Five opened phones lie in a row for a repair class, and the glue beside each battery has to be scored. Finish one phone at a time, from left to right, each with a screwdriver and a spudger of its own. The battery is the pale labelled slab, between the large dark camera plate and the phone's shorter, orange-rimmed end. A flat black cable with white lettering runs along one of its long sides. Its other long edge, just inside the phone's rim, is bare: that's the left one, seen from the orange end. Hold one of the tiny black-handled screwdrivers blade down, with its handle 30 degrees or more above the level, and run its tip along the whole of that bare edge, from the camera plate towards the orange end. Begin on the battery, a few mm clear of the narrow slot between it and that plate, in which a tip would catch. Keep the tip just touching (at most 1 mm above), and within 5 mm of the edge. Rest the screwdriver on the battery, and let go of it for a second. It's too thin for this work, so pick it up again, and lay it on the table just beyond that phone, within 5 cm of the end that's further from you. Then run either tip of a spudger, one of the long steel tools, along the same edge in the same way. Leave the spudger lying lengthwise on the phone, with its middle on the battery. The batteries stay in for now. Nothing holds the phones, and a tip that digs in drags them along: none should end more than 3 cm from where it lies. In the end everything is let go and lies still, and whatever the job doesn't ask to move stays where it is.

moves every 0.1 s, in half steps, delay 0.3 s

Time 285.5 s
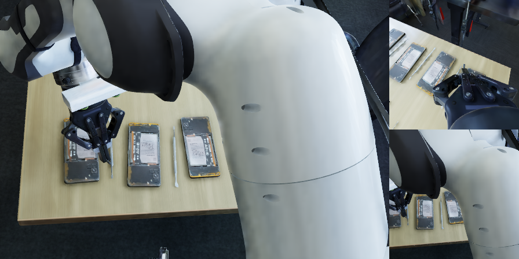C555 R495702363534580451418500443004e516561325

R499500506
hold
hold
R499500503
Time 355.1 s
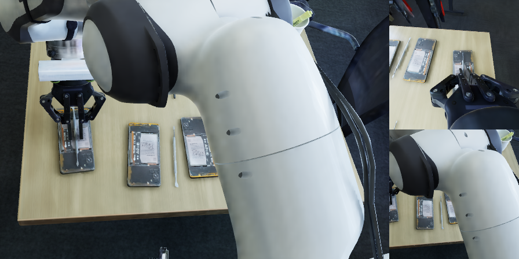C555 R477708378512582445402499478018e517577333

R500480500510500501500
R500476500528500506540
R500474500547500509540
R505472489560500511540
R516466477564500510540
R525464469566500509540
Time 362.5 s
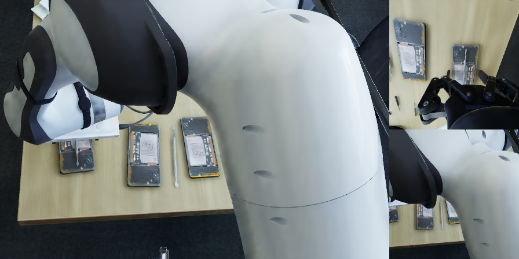C555 R477712378500600500402500478084e513555319

R497504499
R497504499
hold
R499502498498500501484
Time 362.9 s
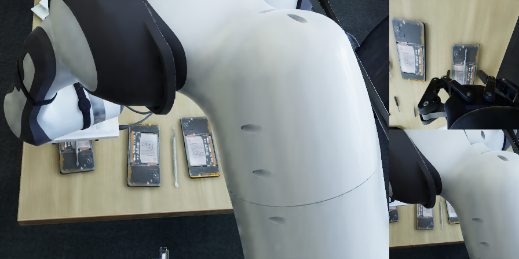C555 R477712378500600500402500478084e513556319

R499502498498500501484
R499500498498500501487
hold
hold
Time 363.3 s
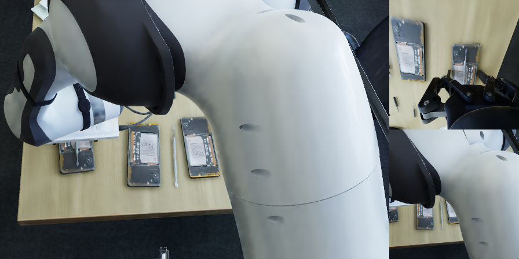C555 R477713378500600500402500478076e513556320

hold
hold
hold
hold
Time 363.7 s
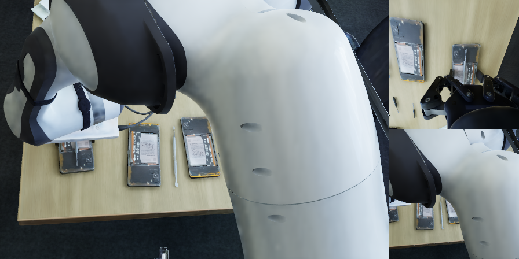C555 R477713378500600500402500478071e513556320

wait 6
R502498499
hold
R502496499
R502496499
R502494499
R502494499
R501492497
R502492496
R502492496
R504494495
R504494495
R503494493
R504494492
R504494492
R506494491
R506494491
R505494489
R507494488
R507494488
R507494488
R505494489
R503494493
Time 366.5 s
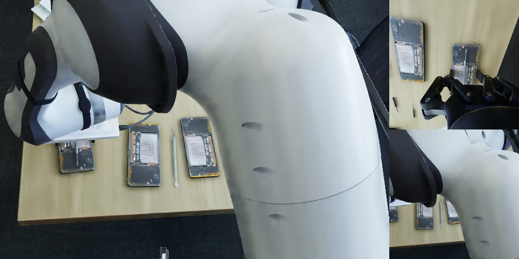C555 R477713377500600499402500478071e514556320

R501494497
R498494501
R498494504
R498494504
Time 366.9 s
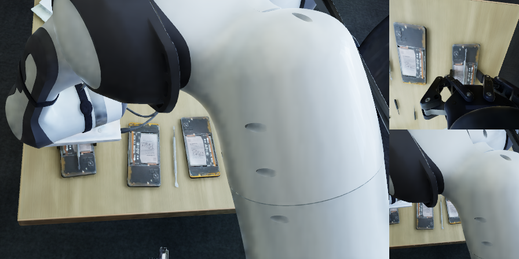C555 R478713375500600498402500478071e514555319

R498496504
hold
R500500500
hold
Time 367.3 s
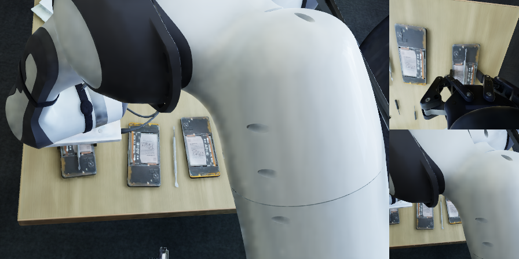C555 R478712375500600498402500478071e514555319

hold
R501502497
hold
R501500497
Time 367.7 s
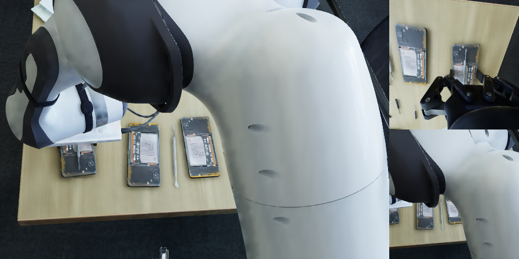C555 R478712375500600499402500478071e514555319

hold
R501500497
hold
R501500497
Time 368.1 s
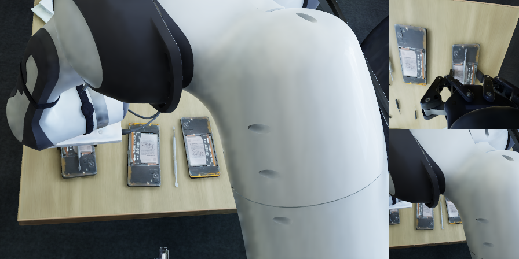C555 R478712375500600499402500478071e514554319

R502500496
hold
hold
R501500497
R501500497
hold
R502500496
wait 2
R501500497
R501500497
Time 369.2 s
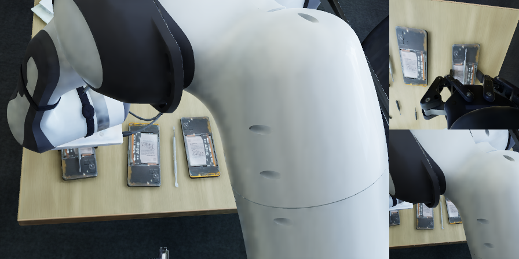C555 R479712374500600499402500478071e514554319

R502500496
hold
hold
R502502499
R502502499
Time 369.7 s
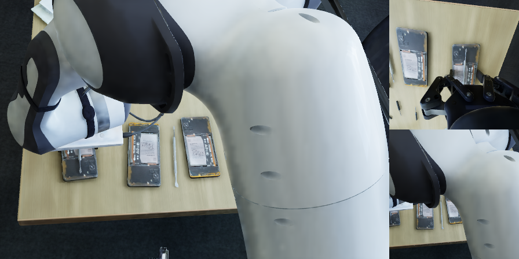C555 R479712373500600499402500478071e514554319

R502502499
R502500499500500500511
R502500499500500500511
R500500500500500500511
hold
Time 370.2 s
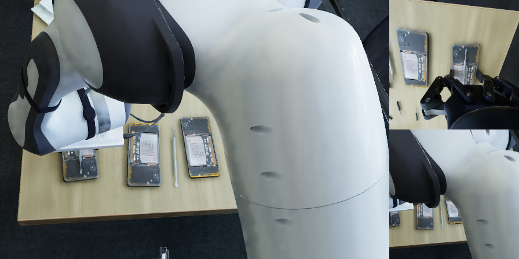C555 R479712373500600499402500478071e514554319

R501504497
R502504496
R502504499
hold
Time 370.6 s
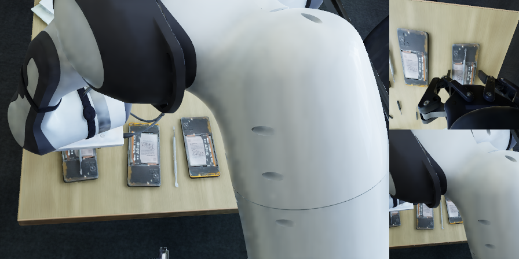C555 R479712373500600499402500478082e514554318

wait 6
R498492501
R498482501
R498462501
R500444500
R509438506500500500460
R519438511499500498460
